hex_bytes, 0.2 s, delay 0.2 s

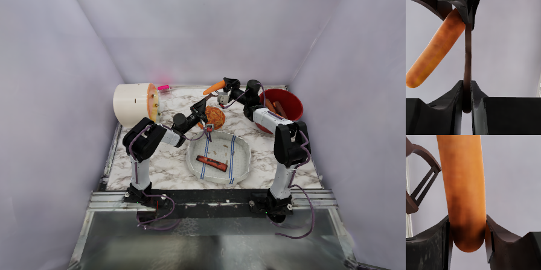R 113 601 654, -76 6 65, 7 -98 17, 36. L 13 647 564, 75 -19 63, 15 98 11, 10. Camera 853, 0 87 49, 100 0 0

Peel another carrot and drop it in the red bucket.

800800800800800800FFF7FF78C80B7F37FF7FCFFF
